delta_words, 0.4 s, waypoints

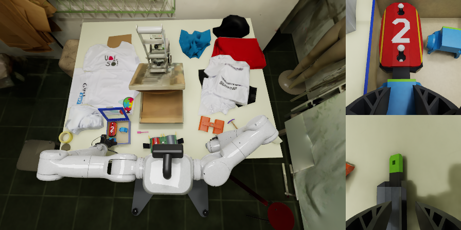R 325 1285 182, 32 94 13, 15 9 -99, 26. L -481 1266 231, -3 86 51, 100 0 6, 30. Camera 1343, -1 95 32, 100 1 0

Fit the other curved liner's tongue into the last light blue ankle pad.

R right 8 down 19 away 2 tipaway 0 close 1 L right 1 down 28 near 4 tipaway 2 close 30
